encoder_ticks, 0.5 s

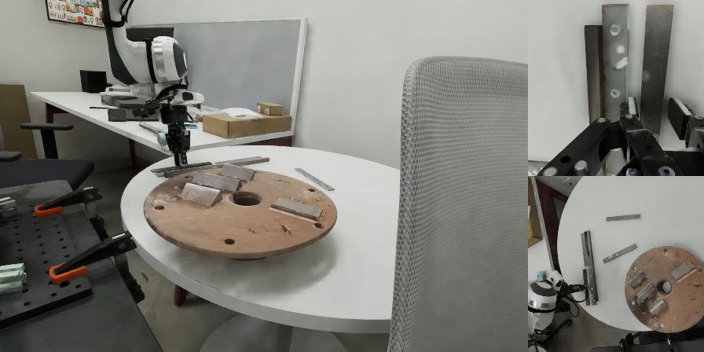R joints 22 38 16 -114 -36 136 63, 454 315 18, 2 -27 -96, -6 96 -27, 31. Camera 150 -499 298, 57 75 -34, 81 -58 9
2299,2478,2234,748,1633,3600,2760,31

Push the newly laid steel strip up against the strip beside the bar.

2296,2456,2240,744,1647,3587,2750,31
